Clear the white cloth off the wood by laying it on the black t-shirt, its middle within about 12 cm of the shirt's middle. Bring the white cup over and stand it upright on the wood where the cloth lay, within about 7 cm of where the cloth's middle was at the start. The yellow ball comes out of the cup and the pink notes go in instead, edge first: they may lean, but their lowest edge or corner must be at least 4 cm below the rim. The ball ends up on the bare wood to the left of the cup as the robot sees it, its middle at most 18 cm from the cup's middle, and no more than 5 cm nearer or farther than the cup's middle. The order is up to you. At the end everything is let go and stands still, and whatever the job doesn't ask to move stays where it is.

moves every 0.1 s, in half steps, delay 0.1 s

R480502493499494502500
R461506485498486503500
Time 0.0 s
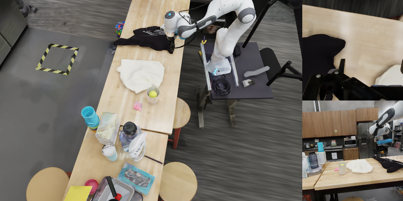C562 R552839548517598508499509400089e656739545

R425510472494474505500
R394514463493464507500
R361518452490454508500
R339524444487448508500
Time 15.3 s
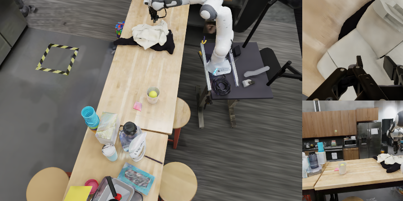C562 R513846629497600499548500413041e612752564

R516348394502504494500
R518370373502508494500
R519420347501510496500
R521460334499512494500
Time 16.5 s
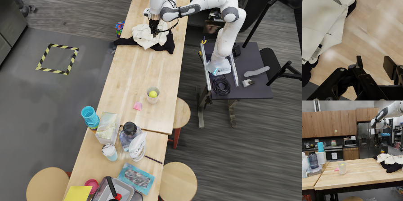C562 R512821557494600493541496409041e634741547

R514526329497516505500
R511528330495516504500
R511530330495516504494
R510532332495514504494
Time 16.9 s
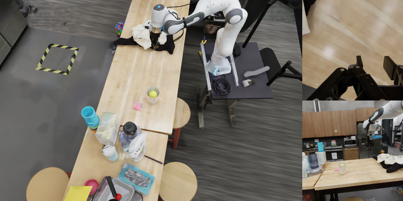C562 R513825526492599491537495407040e636740543

R506534331495514504492
R501538330493514503500
R499542331493514503495
R494546330494514501500
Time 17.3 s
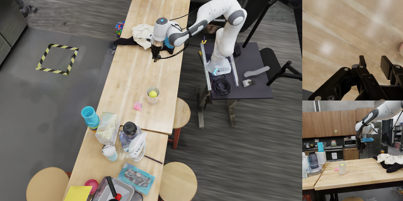C562 R515830499488599489533493406032e635741539

R493544339496514502500
R487542347497512500500
R482534373499510502500
R479528393500510503500
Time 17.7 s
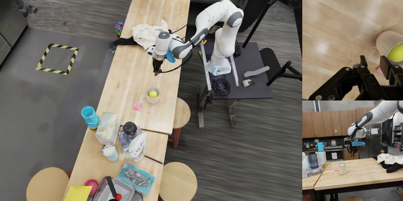C562 R516835477487598485529490405029e630742536

R478522424503508502500
R480516445503508502500
R482510470504506501500
R483506486504504501500
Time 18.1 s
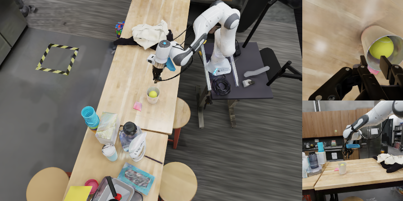C562 R516838464486598484527489404029e624745533

R485504497
R487502501504504501500
R490502500504504501500
R490502500504504501500
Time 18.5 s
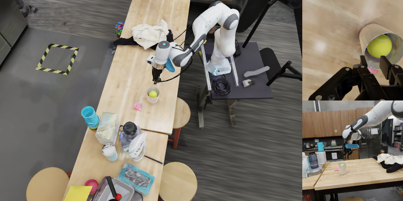C562 R515838463486598484527488404029e623745533

R492504501
R496504499
hold
hold
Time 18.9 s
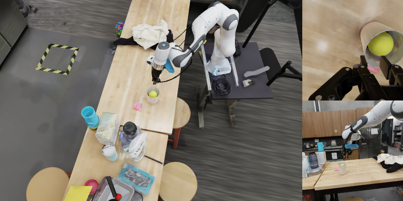C562 R513839462485598486525490404029e622746533

R502498504
R504498505
R504498505
R505498503
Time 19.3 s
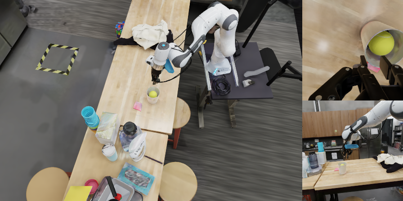C562 R513839463485598486525490404029e621746532

R505498503
R504498501
R503498502
hold
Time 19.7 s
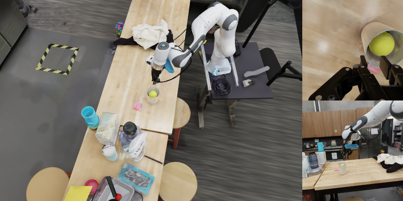C562 R513839463486598486525490404029e621746532

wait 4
R498518496
R495536494
R488560489
R483574486
R480568483
R480564483
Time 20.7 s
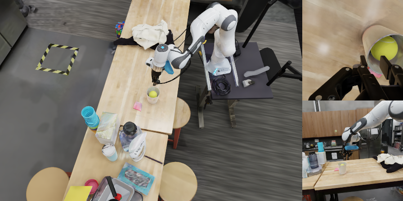C562 R513844463487598487526491404029e619747532

R481554485
R483546486
R486534488497502505500
R488532489497502505500
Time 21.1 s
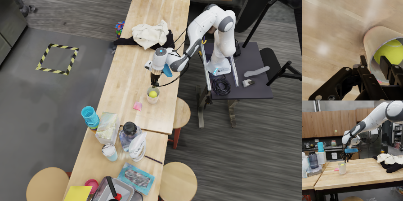C562 R512851462488598487526491404029e615749531

R487530491497502505500
R487530491498502506500
R487532491498502506500
R490534490497502505500
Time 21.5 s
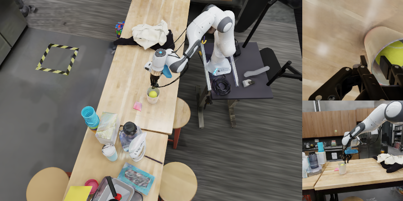C562 R512854462488598488526491404029e614750530

R490532490497502505500
R489526492497502505500
R489520492497502505500
R491514491497502505500
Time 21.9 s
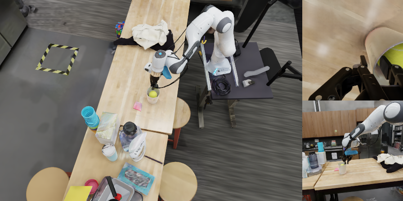C562 R511857462488598487526491404029e613750530

R491512491497502505500
R491512491497502505500
R491512491497502505500
R493512493
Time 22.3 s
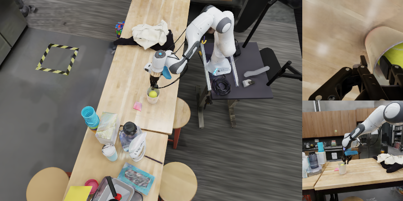C562 R511857461487598487526491404029e612751530

R496510495
R498506499
hold
hold
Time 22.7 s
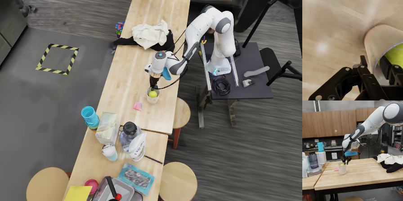C562 R510859460486598486525490404029e612751530

hold
R500498500500500500471
R500498500500500500471
R500498500500500500473
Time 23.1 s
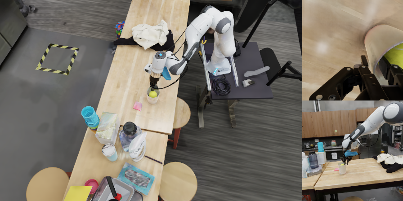C562 R510859460486598486525490404022e612751530

R500498500500500500483
R500498500500500500493
R500498500500500500495
R500498500500500500495
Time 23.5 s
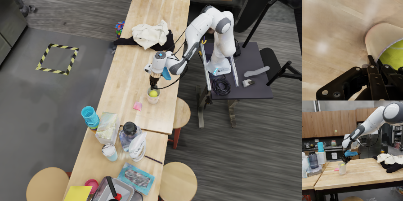C562 R510859460486598486525490404005e612751530

R500498500500500500495
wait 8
R500492500
R500486500
R497474508
R495462514
R484448537
R475438561
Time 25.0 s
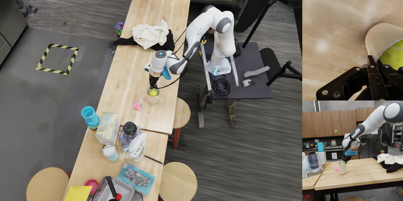C562 R509856461484598486525490404005e613750530

R467450582
R464466590499496494495
R467482589497496493495
R480494560497496493495
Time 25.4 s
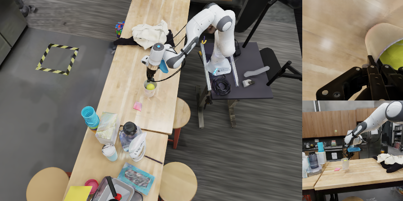C562 R502849475482598488524492403005e614749533

R480496557497494493495
R477496557496494492495
R470496567496494492495
R475498553496494492495
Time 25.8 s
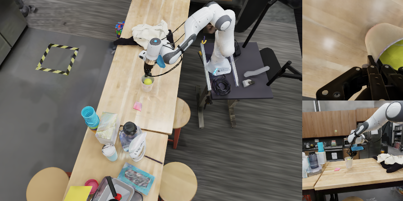C562 R498849484482598489524493403005e614749535

R471500555496494492495
R468502556493494493495
R463504564493494493495
R470504550493496493495
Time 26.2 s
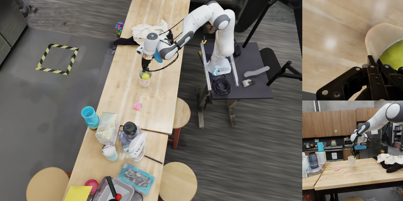C562 R493848496483598489524494403005e612749538

R466508552493496493495
R466510552493494493495
R464510555493494493495
R471510538493494493495
